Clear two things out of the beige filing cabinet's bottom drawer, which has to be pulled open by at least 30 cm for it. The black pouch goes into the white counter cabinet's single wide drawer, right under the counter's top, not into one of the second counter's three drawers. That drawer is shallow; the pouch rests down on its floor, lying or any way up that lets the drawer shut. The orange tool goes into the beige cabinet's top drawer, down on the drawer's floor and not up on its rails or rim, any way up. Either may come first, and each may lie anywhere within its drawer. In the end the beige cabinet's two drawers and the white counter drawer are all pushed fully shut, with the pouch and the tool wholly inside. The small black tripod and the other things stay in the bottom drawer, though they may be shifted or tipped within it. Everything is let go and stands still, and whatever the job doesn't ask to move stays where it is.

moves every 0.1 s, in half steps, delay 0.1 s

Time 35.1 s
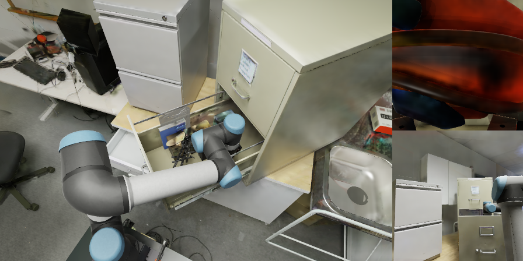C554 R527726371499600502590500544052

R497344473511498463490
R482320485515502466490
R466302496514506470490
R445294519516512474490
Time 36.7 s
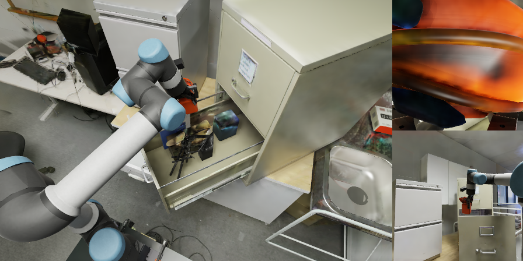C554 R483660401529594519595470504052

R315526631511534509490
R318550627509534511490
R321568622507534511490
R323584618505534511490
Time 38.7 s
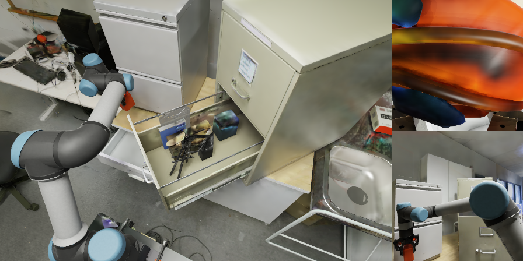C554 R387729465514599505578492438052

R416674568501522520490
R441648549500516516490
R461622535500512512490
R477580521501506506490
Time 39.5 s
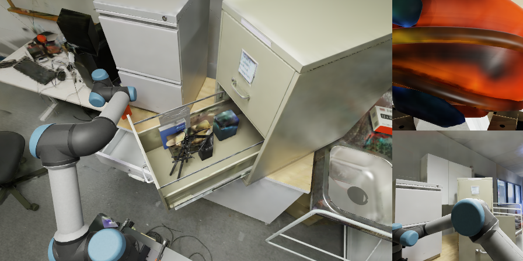C554 R375759475504600503571499429052

R496498503
R496498501
R498496502
hold
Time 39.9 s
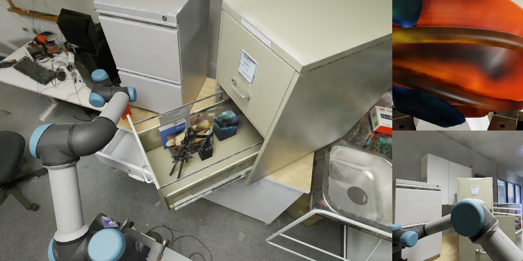C554 R374759475504600503571500430052

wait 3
R502506500
R502516500
R502522500
R502528500
R502526498500500500533
R502522498500500500533
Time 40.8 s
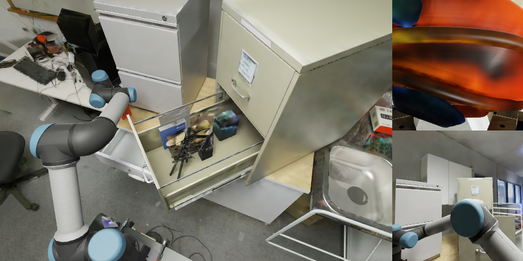C554 R374760475504600504571500430052

R502516498500500500533
R502512498498500500533
R503510496498500500528
R503510496498500500513
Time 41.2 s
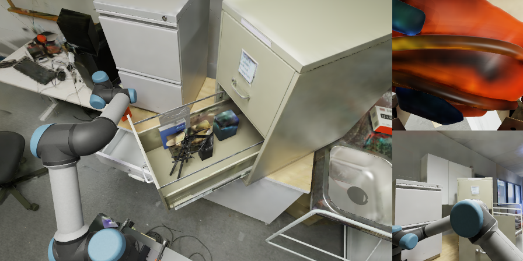C554 R374762476504600505571500430078

R503508496
R503508496
R503506496
R502504498
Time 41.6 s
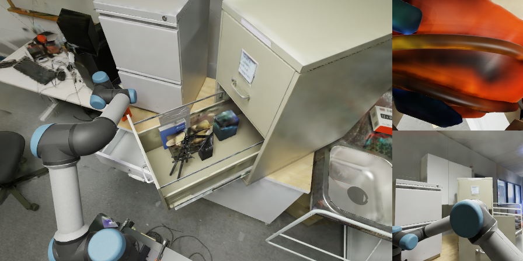C554 R374762475504600504571500430085

hold
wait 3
R496480497
R495460495
R489426491
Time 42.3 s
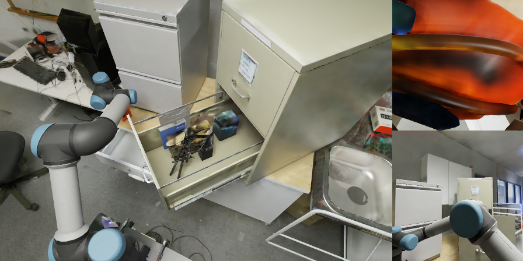C554 R375763475504600503571500430085

R485392488
R480356485
R476332483
R493322477502496500500
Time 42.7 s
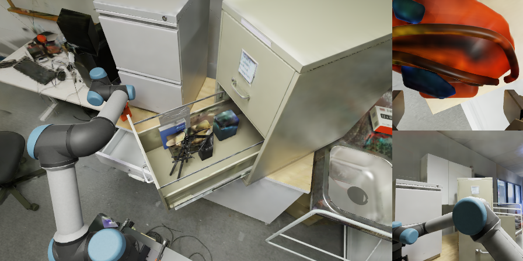C554 R374753473504600503571499429085

R508320473502492500500
R542322455502484502500
R573322439502476502500
R603328423504468503493
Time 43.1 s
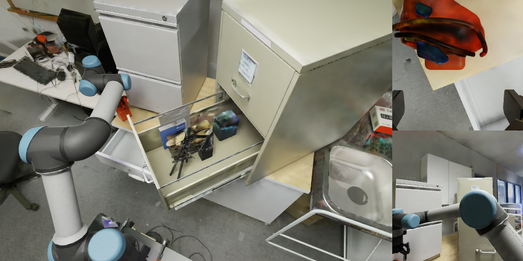C554 R375734470504600503573499432085

R623332409504462503493
R636342399506460501493
R643350392506458501490
R650360387506456501500
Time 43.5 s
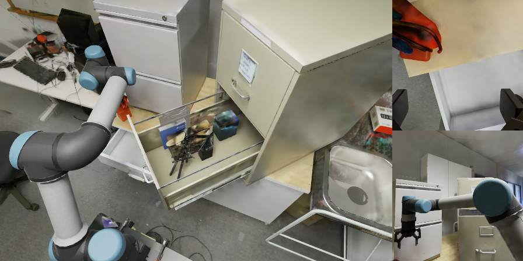C554 R389714460502600504582500443078

R653366381506456501500
R655372377508456501500
R658376376508456499500
R658382374510456499500
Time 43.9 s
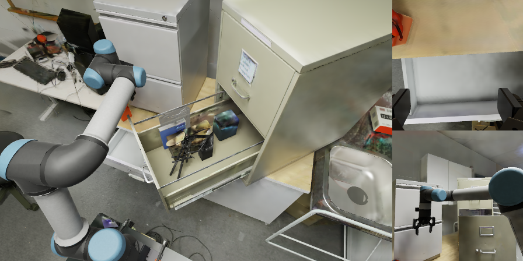C554 R408699447501600507591502459075

R660386372510456499500
R660392370512456500500
R661398366512456500500
R663406364514456500500
